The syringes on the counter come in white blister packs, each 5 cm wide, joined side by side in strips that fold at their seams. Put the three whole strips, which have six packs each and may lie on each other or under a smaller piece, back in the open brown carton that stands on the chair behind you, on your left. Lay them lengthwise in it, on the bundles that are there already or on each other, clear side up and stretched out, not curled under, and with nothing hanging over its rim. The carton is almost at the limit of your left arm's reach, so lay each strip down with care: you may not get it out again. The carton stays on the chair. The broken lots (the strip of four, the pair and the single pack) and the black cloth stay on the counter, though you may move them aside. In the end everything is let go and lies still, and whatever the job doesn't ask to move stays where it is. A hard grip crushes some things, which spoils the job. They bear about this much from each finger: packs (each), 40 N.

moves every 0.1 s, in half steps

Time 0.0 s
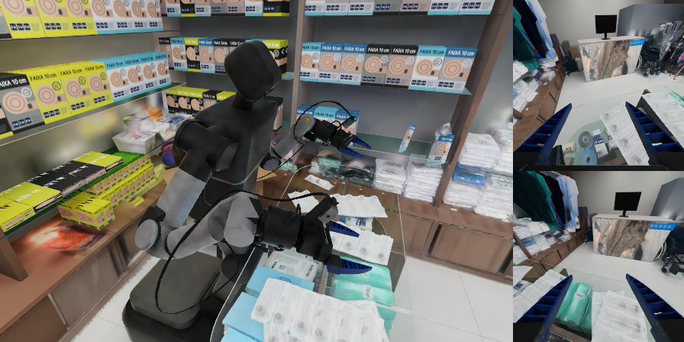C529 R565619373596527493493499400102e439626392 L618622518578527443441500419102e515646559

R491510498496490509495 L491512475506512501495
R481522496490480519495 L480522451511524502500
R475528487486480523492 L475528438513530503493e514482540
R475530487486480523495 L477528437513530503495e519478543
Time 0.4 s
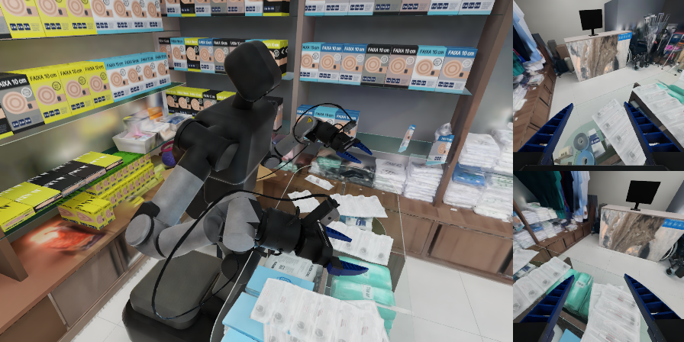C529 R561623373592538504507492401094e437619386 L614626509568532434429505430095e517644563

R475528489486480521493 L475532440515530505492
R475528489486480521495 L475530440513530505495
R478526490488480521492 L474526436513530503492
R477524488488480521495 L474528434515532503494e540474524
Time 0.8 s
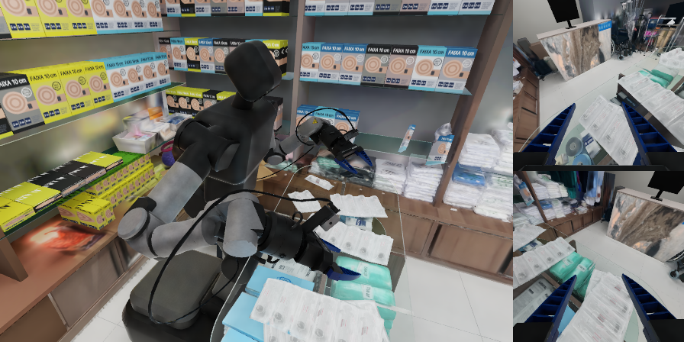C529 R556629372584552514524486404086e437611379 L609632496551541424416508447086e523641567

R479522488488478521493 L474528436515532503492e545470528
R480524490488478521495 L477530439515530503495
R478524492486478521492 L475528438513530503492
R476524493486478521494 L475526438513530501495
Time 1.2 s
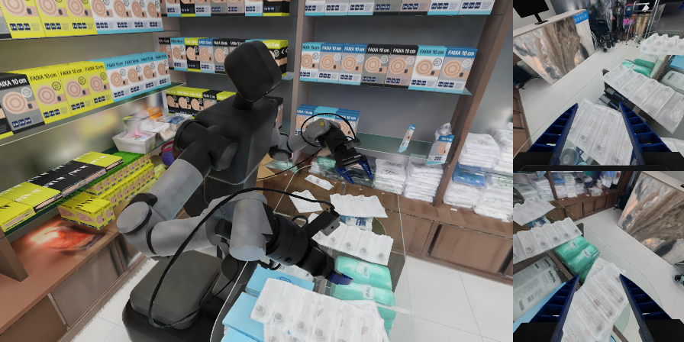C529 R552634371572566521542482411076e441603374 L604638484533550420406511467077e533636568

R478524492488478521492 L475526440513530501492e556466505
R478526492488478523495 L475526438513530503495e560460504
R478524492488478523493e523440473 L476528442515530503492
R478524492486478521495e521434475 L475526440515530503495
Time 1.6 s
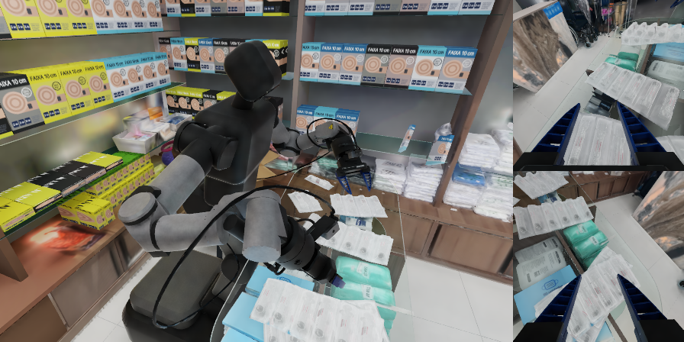C529 R547639370558578526559483421067e445594369 L599644472515558420401511489068e544630566

R475528489486478521492 L475526440515530503492
R476526493488478523494 L475524438513530503495e561462467
R478524492488478523493e531442483 L474526436513532503492e560458465
R480522492488478521495e532438485 L477530439515532501494
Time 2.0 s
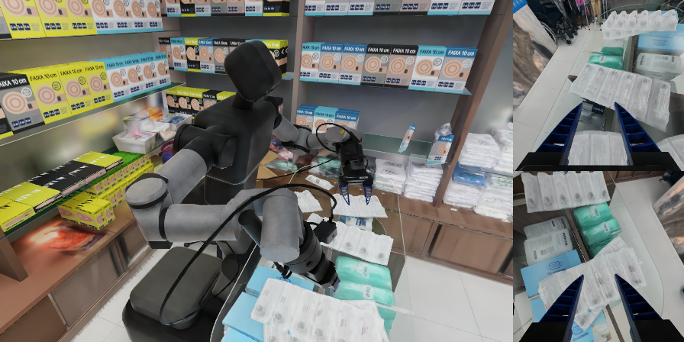C529 R542644369540587527573487433058e451584365 L594650460497566425401509512059e555624558

R475524489486480521493 L475528438515530503492
R476524491486478521495 L473524436513530503495
R489512494492486512500 L484512462508518500500e534464468
R493510495494488509494e522472498 L487510468507516503495e532460475
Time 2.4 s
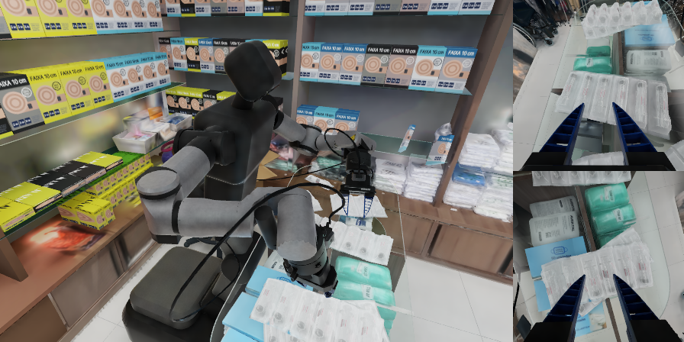C529 R538648368527593525582491444051e457579364 L590654450483571431404505529052e562619547

R487514495492486512495e524472497 L490518469511518502495
R484514493491486514500 L484516462509518502500
R493506497495492507500 L489508478504510501500
R498504500497494505495 L492508483504508501494e515474485
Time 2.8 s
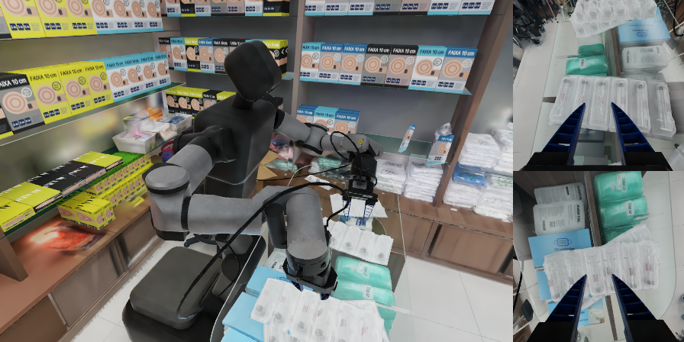C529 R536651367518596522587495451047e461577363 L588656444476574437408503538047e566615540

R493508497495494507495e514484499 L490508482504510501494e517468482
R494508499495492507500e514480499 L494508483506510499500
R493504493495494505500 L495506487504508499500
R495504495497496505500 L493506487502506502500
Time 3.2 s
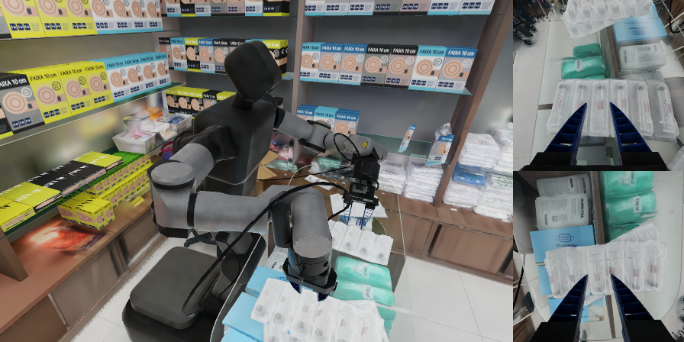C529 R534652367513597520589498454043e463575363 L587658441472576441410501544043e568610536

R495504497499496504500 L496506489502506502500
R498504500498494502500e508488500 L494504489502506500500e509478486
R498504498496496503500e508484500 L493504487502506500500e510474488
R495502495497496505500 L499506494
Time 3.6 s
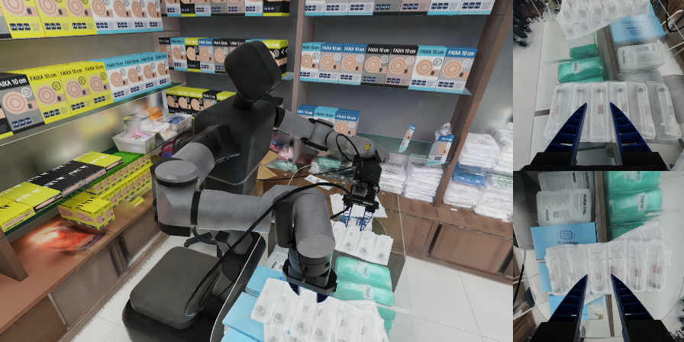C529 R534653366510598519590499457043e464574363 L586659439470576443412500547043e569608533

L499502496
hold
hold
hold
R499520496500496500500 L498520502
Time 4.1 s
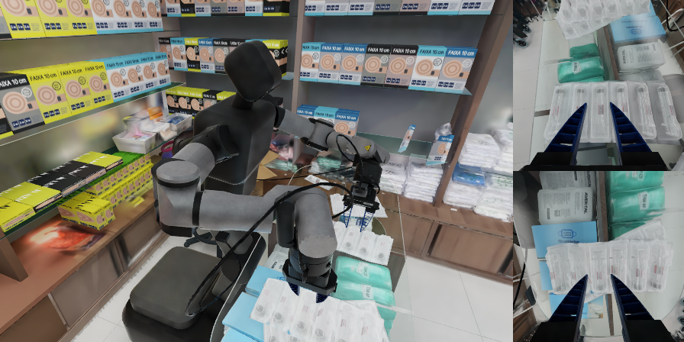C529 R534653366509598519591500459043e465574363 L586659439470576443412501547043e569608532

R499536496500492500500 L497534505500502500500
R496540499500492500500 L498540509
R498522498 L499522504
R498518498 L500520502
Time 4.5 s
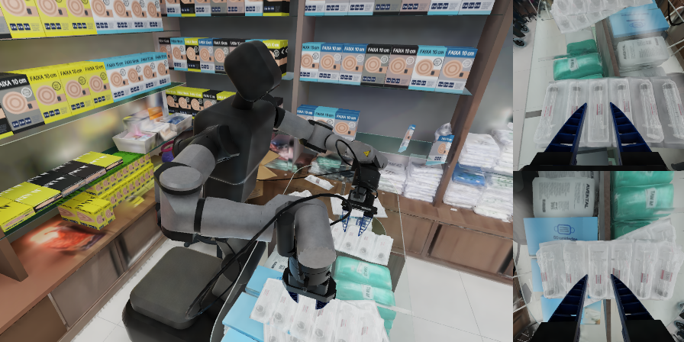C529 R534659365508598519593499463043e465577363 L585665439469576443412501548043e569610532

R498520500e506492501 L500520502e502496498
R496522501500498502500e506490501 L498522502e502494500
R497514496 L501516504
R502510498 L502514502
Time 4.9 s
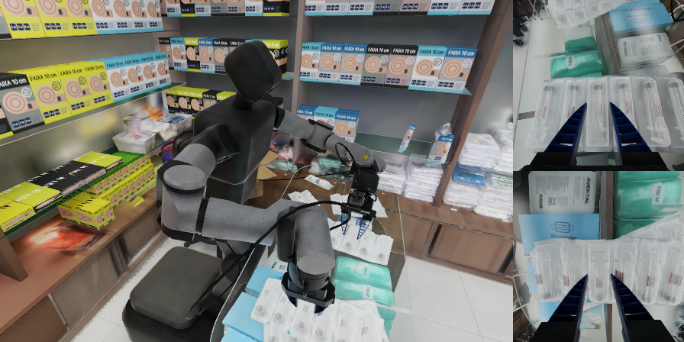C529 R533663365507598519593500463043e466576363 L585668439469576443412501548043e569609532

R502512500 L502514502
R500512500 L500514502
R498514500 L498514502
R498510500502500500460 L500510502502500502460
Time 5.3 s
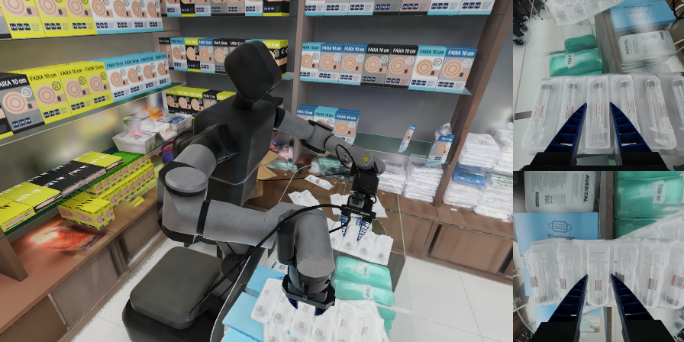C529 R533665365508598519593500463037e467577363 L585670440469576443412500548038e568610532

R498504500502500500460 L500506502502500502460
R498502500500500500469 L500502500500500500468
R498500500500500500471 L498502502500500500470
R500500500500500500471 L498502502500500500470
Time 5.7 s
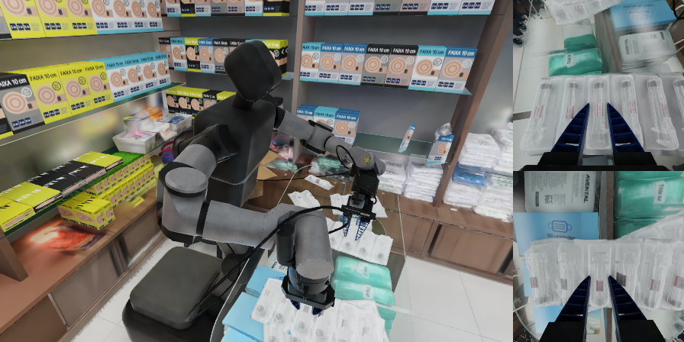C529 R533665365508598519593500464030e467577363 L585670439469576443412500548031e568610531

R500500500500500500471 L500502502500500500470
hold
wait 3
L500474500500496500490
L500448500498492500490
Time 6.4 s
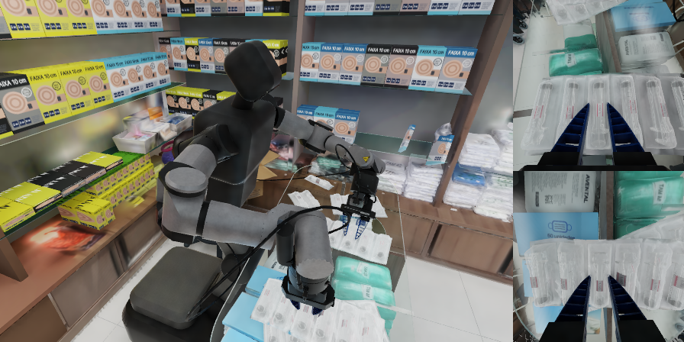C529 R533665365508598519593500464030e466577363 L585668440470576443411499546031e569609534

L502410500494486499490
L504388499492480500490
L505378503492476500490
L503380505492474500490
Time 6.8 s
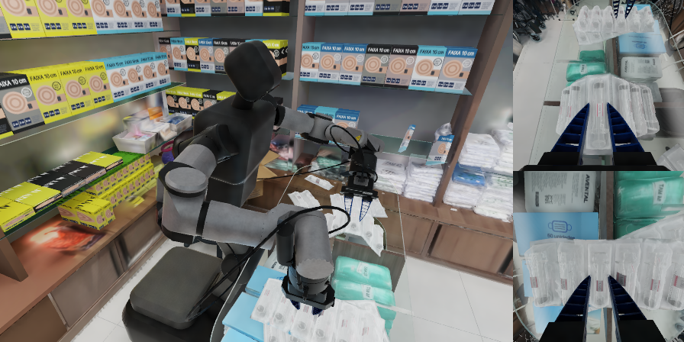C529 R533665365508598519593499464030e466577363 L585647441478574436405499530031e571603543

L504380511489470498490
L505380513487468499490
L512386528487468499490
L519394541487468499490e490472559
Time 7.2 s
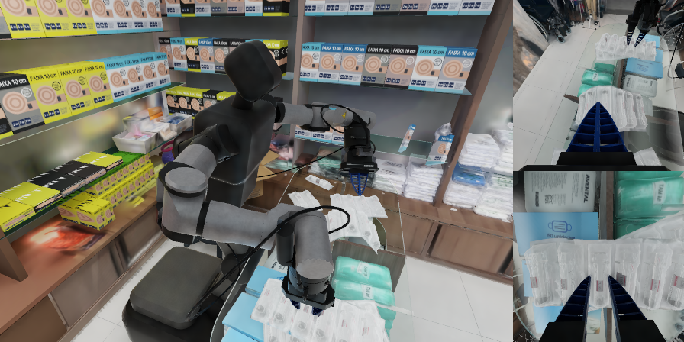C529 R533665365508598519593499464030e466577363 L587624446495568427400499507000e570595555

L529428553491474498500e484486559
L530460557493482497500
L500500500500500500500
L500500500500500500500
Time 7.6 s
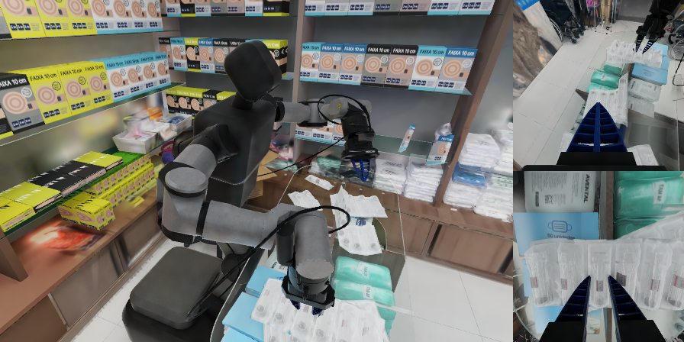C529 R533665365508598519593499464030e466577363 L591618452502566425400500498000e568593562

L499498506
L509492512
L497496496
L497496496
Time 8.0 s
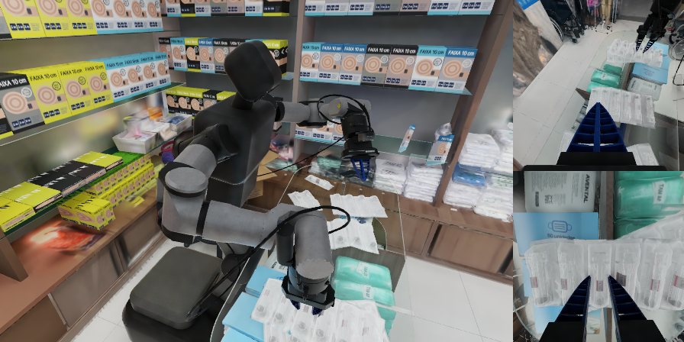C529 R533665365508598519593499464030e466577363 L592618453503566425400501496000e568593563

L498498498
L498496498
L498498498
hold
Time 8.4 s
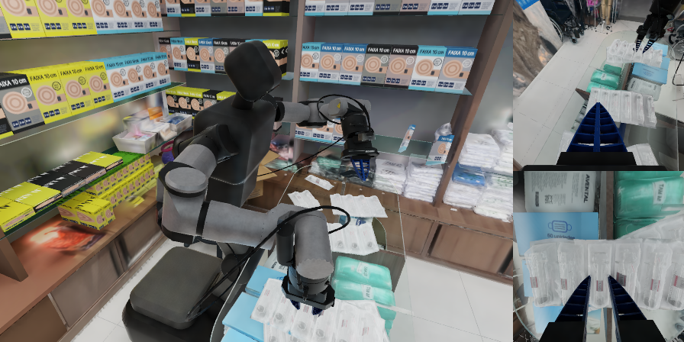C529 R533665365508598519593499464030e466577363 L592618453503566425400500497000e568593563

hold
hold
hold
hold
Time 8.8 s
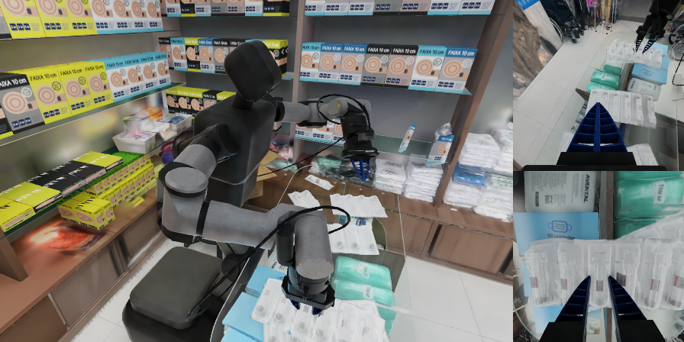C529 R533665365508598519593499464030e466577363 L591618453503566425400501497000e568593563

hold
hold
hold
hold
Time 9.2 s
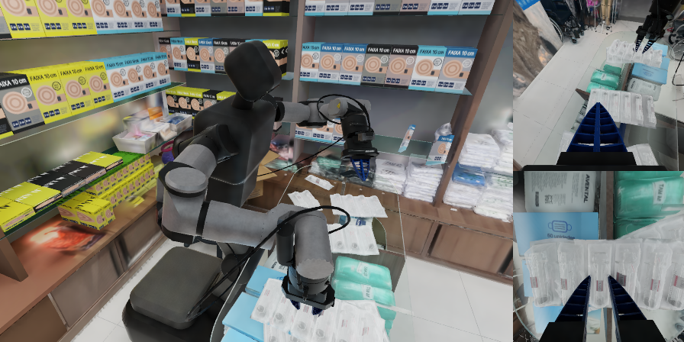C529 R533665365508598519593499464030e466577363 L591618453503566425400501497000e568593563

hold
hold
hold
hold
L490522492502502500514
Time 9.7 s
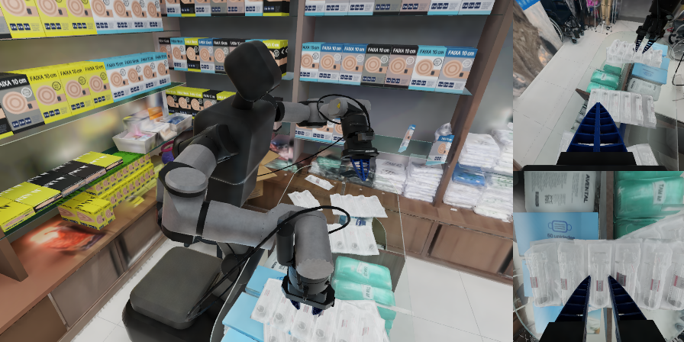C529 R533665365508598519593499464030e466577363 L591618453503566425400501497001e568593563

L481546486504506499508
L472562485506508501509
L472562485508506500500
L472560485508506500509
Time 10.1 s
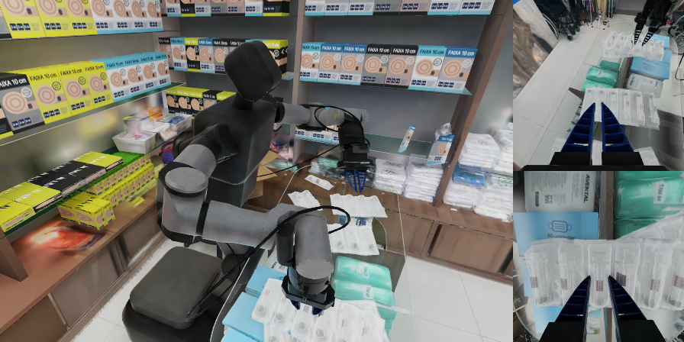C529 R533665365508598519593499464030e466577363 L587629449500569427400501501013e568597560

L472560483507508503507
L472560485506508501510
L474562485506506501507
L472562485506506501510
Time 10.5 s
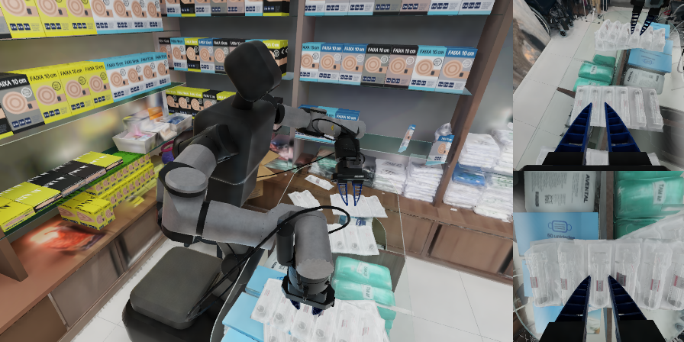C529 R533665365508598519593499464030e466577363 L581640446497572430400501506025e568602556

L472562485506506501507
L477556488506506501511e493536477
L481548490506504501508e494532479
L486538491504504501500
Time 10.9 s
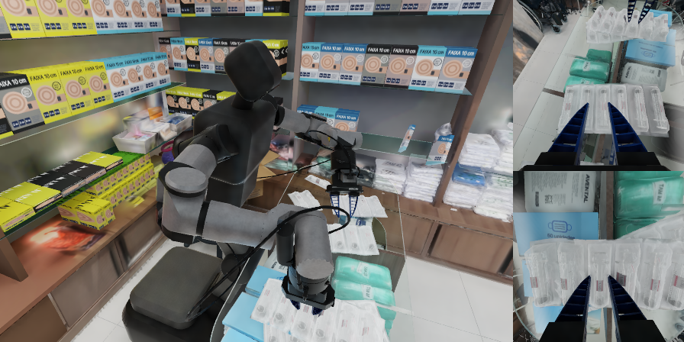C529 R533665365508598519593499464030e466577363 L577650443494574433400501510036e567608553

L491524496
L493522497504502501506
L493520497504500499506
L493520497
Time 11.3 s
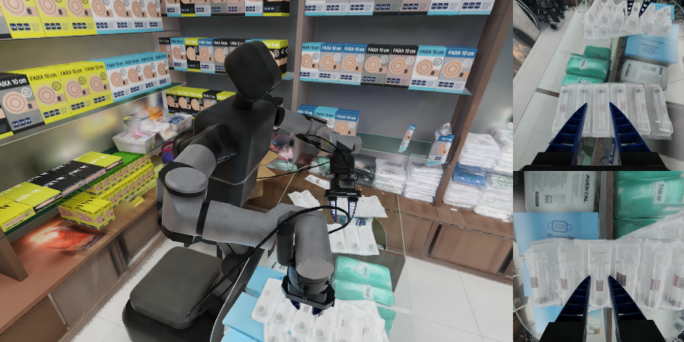C529 R533665365508598519593499464030e466577363 L576654442494575434401501510042e567609551

L493516497502502500500
L493516497
L496516499
L496516499502502502500
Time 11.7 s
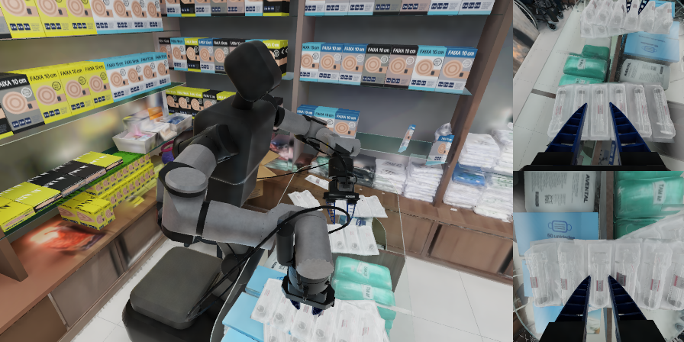C529 R533665365508598519593499464030e466577363 L574656441493576435401500512042e567610550

L494516499
L496512499
L498508500
L500506502
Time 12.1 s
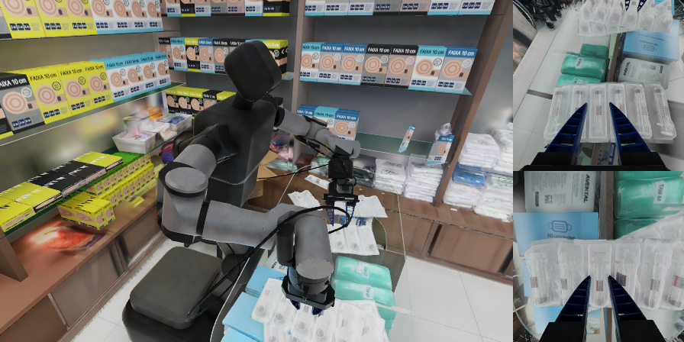C529 R533665365508598519593499464030e466577363 L574657441492576435401500512042e566611549

L500504502
L500504502
L500504502
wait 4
L503522504
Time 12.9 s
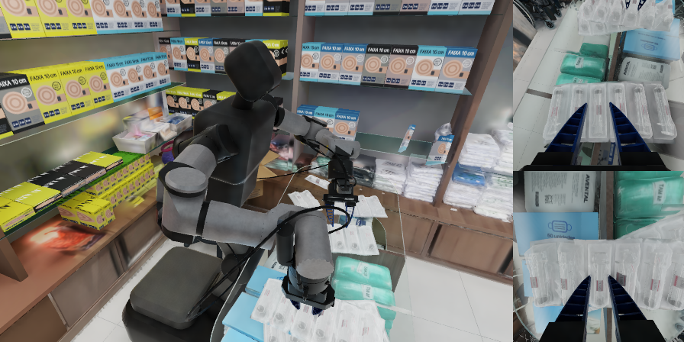C529 R533665365508598519593499464030e466577363 L574658441492576435401500512042e566611550

L505538505
L503542505502500500500
L500522502
L498518500
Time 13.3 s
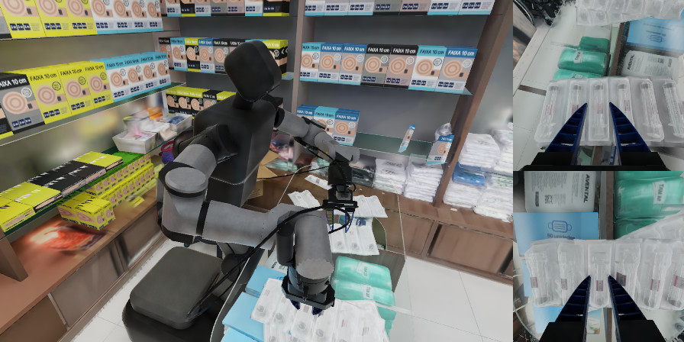C529 R533665365508598519593499464030e466577363 L575665442493576436401500512042e565614550

L500520498
L498522500
L500516500
L500514500
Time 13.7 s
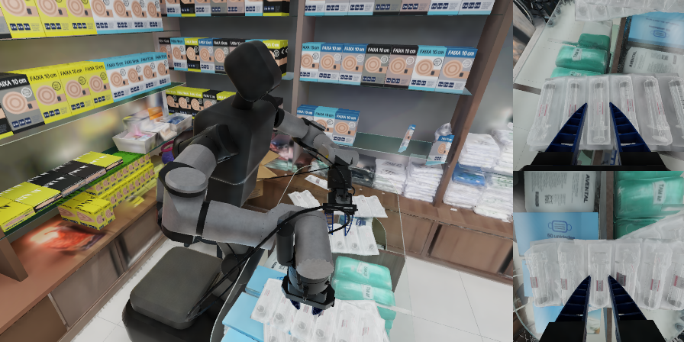C529 R533665365508598519593499464030e466577363 L575668442492576436401500512042e564615550

L500512498
L498512498
L498512500
L498510500
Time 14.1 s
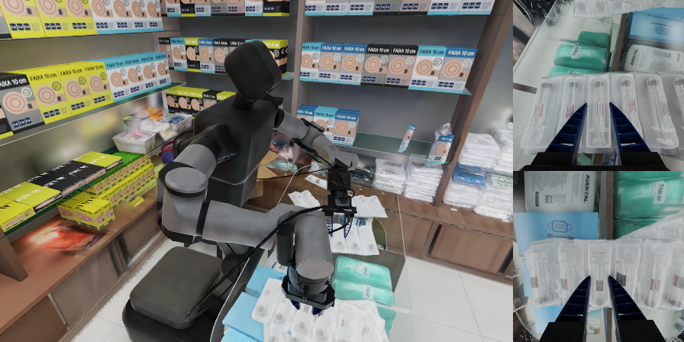C529 R533665365508598519593499464030e466577363 L575671442492576436401500512042e563616550

L500504500500500500460
L500500498500502500460
L500500498500502500467
L500498498500500500469
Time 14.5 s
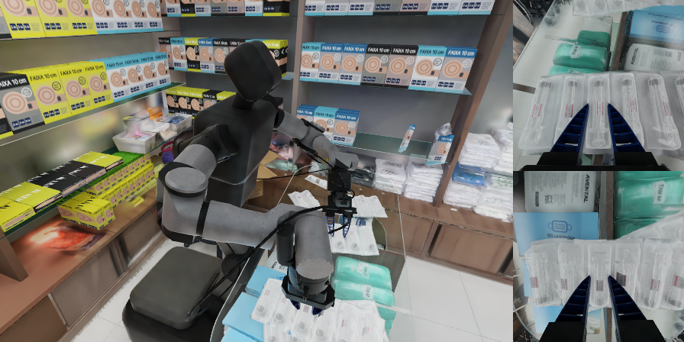C529 R533665365508598519593499464030e466577363 L575671442492577436401500512032e563617550

L500498500500500500469
L498498500500500500469
hold
hold
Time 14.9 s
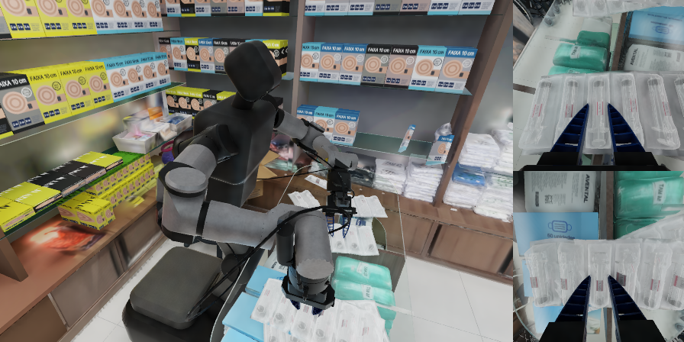C529 R533665365508598519593499464030e466577363 L574671442492576436401500512032e563616550

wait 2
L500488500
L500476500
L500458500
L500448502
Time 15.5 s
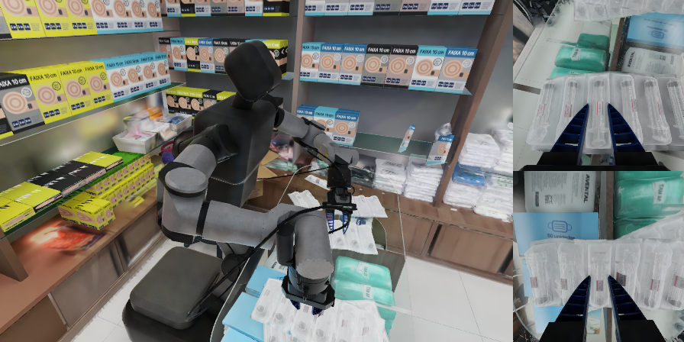C529 R533665365508598519593499464030e466577363 L574666443492577437401500512032e565614550

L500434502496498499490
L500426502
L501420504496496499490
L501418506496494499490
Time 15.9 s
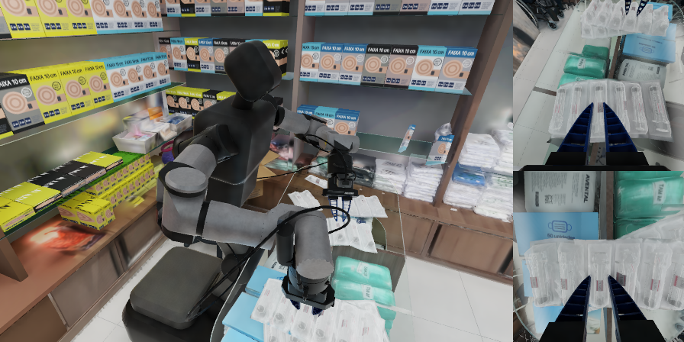C529 R533665365508598519593499464030e466577363 L574651444494575435400500510009e567608552

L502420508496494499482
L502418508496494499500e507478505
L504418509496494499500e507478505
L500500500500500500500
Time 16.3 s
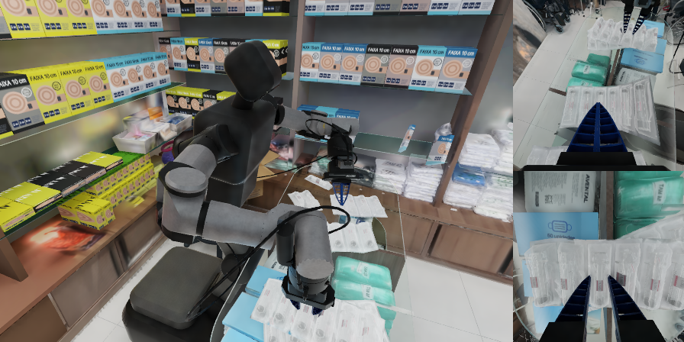C529 R533665365508598519593499464030e466577363 L574637445497574433400501506000e568604554

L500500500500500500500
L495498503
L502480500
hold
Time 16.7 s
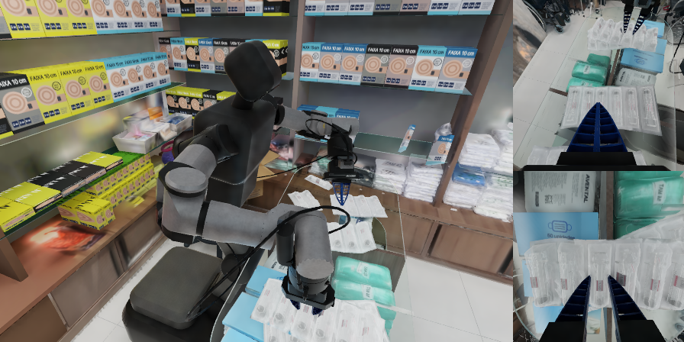C529 R533665365508598519593499464030e466577363 L574637445496574433400500506000e568604554

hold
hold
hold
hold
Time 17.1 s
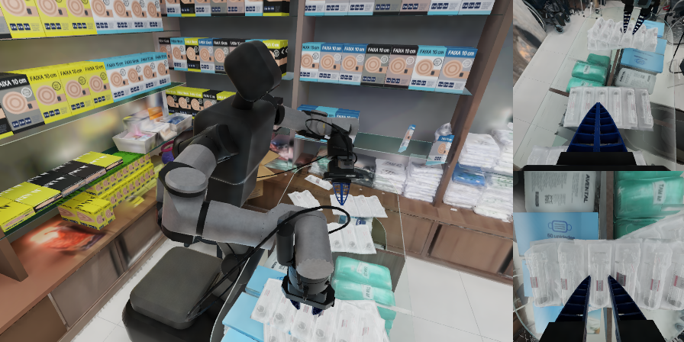C529 R533665365508598519593499464030e466577363 L574637445496574433400500506000e568604554

hold
hold
hold
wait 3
L499528496502502500514
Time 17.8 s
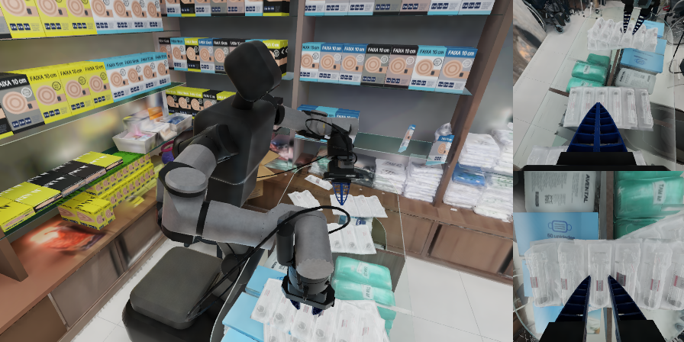C529 R533665365508598519593499464030e466577363 L574638445496574433400500506001e568604553

L496556493502504500514
L494568491504504501526
L494558493504504501517
L497544495502504500509
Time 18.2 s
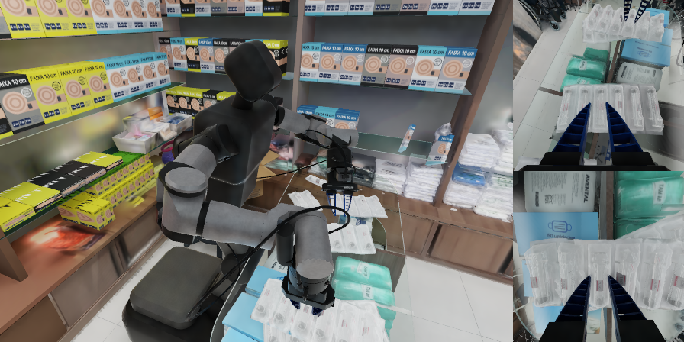C529 R533665365508598519593499464030e466577363 L573649444494576435400500509028e567609552

L497530496
L499524496500500500514
L499524496500502500514
L498524498502502502509
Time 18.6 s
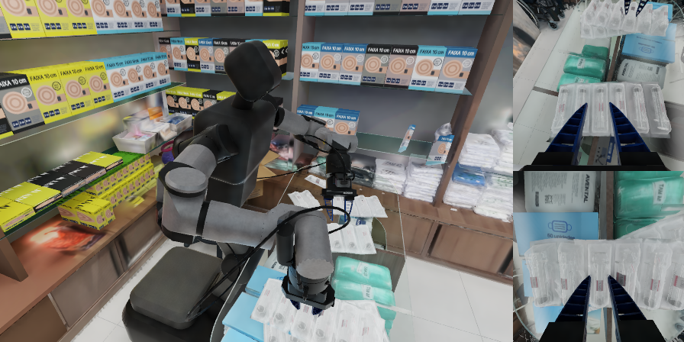C529 R533665365508598519593499464030e466577363 L573654443494576435400500510042e566611552

L499520496
L499516496
L500514498
L500514498
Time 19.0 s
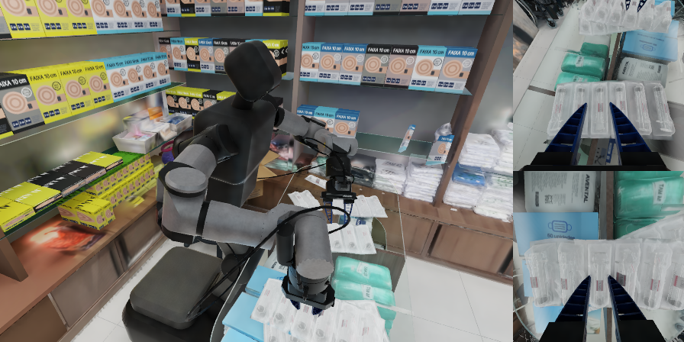C529 R533665365508598519593499464030e466577363 L573656443493576435400500510043e565612551

L499516496
L499514496502502500500
L500508498
hold
